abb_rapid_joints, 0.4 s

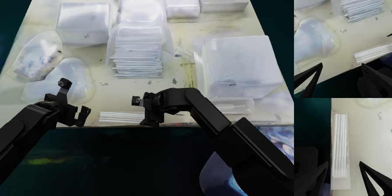R joints -69 -4 66 -33 -49 53 45, 564 126 647, 4 58 -82, 100 -4 2, 80. L joints 89 -57 -107 78 93 -1 -38, 568 365 713, 53 -20 -82, -36 -93 0, 99. Camera 331 123 1280, 43 -2 -90, -2 -100 2
T_ROB_R: MoveAbsJ [-69.1,-3.7,66.2,-32.6,-49.3,53.4,44.9], vmax, fine, tool0;
T_ROB_R: g_MoveTo 79.6;
T_ROB_L: MoveAbsJ [89.4,-57.0,-106.8,78.2,92.8,-1.0,-38.2], vmax, fine, tool0;
T_ROB_L: g_MoveTo 99.4;

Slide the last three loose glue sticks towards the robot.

T_ROB_R: MoveAbsJ [-67.7,-4.5,67.0,-31.0,-48.1,53.6,43.3], vmax, fine, tool0;
T_ROB_R: g_MoveTo 55.1;
T_ROB_L: MoveAbsJ [89.5,-57.1,-106.9,78.0,92.7,-1.1,-38.4], vmax, fine, tool0;
T_ROB_L: g_MoveTo 99.9;
